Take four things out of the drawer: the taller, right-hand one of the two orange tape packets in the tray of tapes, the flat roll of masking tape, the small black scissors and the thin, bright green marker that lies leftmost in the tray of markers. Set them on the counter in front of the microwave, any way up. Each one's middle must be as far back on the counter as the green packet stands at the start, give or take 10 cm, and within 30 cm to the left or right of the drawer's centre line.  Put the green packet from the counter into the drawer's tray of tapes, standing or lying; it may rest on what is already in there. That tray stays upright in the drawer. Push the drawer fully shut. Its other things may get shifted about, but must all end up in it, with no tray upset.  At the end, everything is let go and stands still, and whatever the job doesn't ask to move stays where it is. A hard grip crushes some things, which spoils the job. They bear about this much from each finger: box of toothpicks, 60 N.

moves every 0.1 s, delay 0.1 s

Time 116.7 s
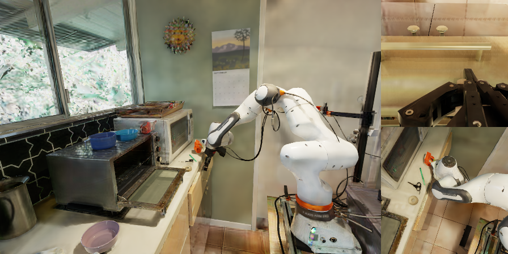C513 R521648549476597505474499403000e603522473

R496497499
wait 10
R497499500
R495499500
R495499500
R495499500
R495499500
R495499500
R495499500
R495499500
R495499500
R495499500
R495499500
R495499500
R495499500
R495499500
R495499500
R505494498
R515490495
R535479489
R555468484500500499500
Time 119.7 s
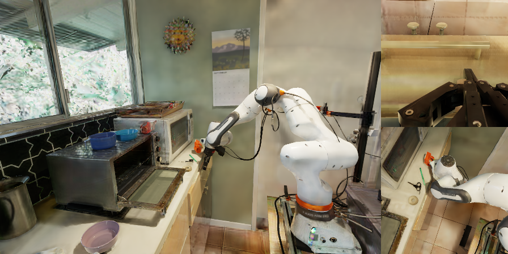C513 R520647549475597505474499403000e603520472

R570452481500500497500
R578441478500500494500
R573431475498499491500
R566426472497499488500
R558427472497498488540
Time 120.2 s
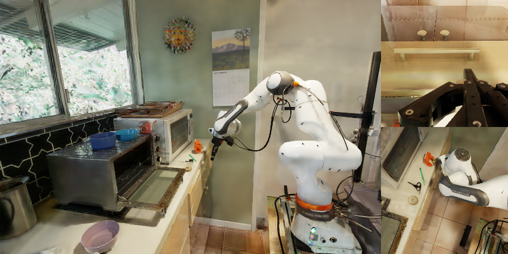C513 R537623547476597506473499404000e611506458

R553432473497498488540
R547449477497499490540
R542465480497499492540
R534486485497500494537
R528500488497500496527
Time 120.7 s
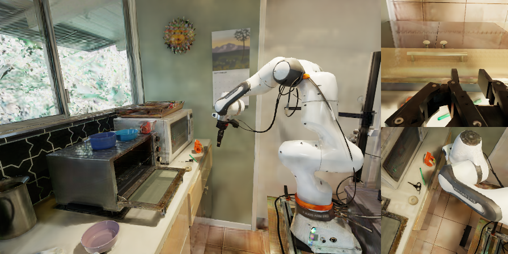C513 R545601543484599506474502404038e609495441

R524508490496500497517
R522510491496499498507
R521509492496499498500
R520508493497500499500
R517506495
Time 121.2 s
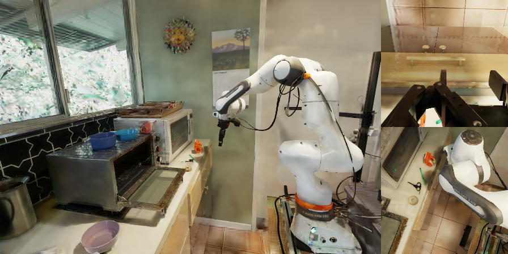C513 R549601541486599504474501403060e609494439

R511503496
R505500497
R501498498
R499498499
hold
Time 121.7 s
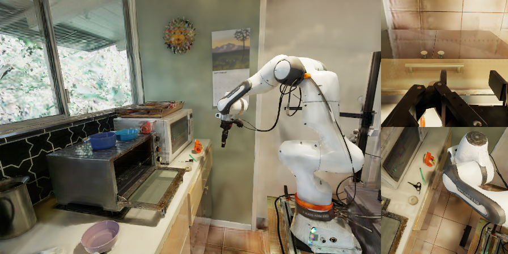C513 R552602540487599503474500403060e609493438

hold
hold
hold
hold
hold
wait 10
